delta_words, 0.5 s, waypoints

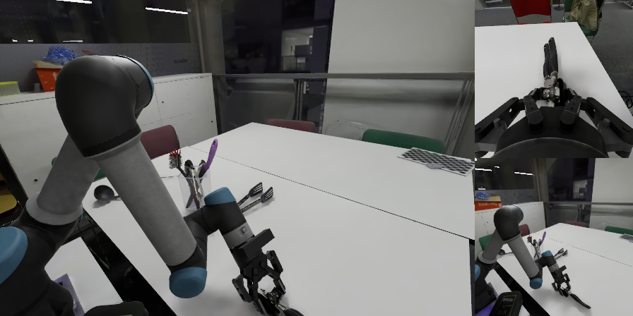R 51 559 368, 43 75 -51, -75 -1 -66, 63. Camera 587, -3 41 91, 100 6 0

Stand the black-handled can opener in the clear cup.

R left 59 up 149 away 100 tipaway 29 cw 7 tipleft 14 close 40
